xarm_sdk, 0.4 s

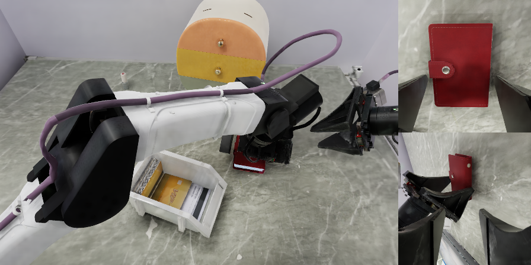R 345 -292 99, 47 69 -55, -13 -56 -82, 50. L 347 -151 24, 55 -9 -83, -20 -98 -2, 92. Camera -14 -20 501, 66 -1 -75, 1 -100 3
right.set_servo_cartesian([345.3, -291.8, 99.2, -123.9, -10.1, -27.5])
right.set_gripper_position(458)
left.set_servo_cartesian([346.6, -151.5, 24.4, -178.5, -34.1, -12.3])
left.set_gripper_position(847)

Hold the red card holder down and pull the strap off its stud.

right.set_servo_cartesian([345.1, -291.7, 99.1, -123.9, -10.1, -27.4])
left.set_servo_cartesian([346.2, -150.8, 44.2, -178.4, -34.1, -12.3])
left.set_gripper_position(850)
